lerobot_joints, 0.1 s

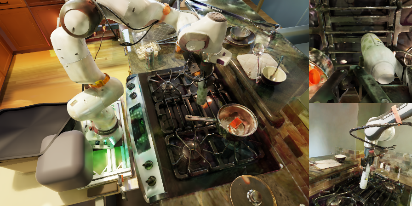R joints -59 -21 59 -128 20 121 -11, 512 35 426, 9 -1 -100, 0 100 -1, 50. Camera 144 -530 1105, 12 58 -80, 98 -20 0
{"j1.pos": -58.9, "j2.pos": -21.0, "j3.pos": 58.7, "j4.pos": -128.0, "j5.pos": 19.8, "j6.pos": 121.0, "j7.pos": -11.0, "grip.pos": 57}

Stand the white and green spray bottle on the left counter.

{"j1.pos": -55.4, "j2.pos": -25.7, "j3.pos": 51.6, "j4.pos": -120.4, "j5.pos": 21.6, "j6.pos": 108.9, "j7.pos": -13.5, "grip.pos": 12}
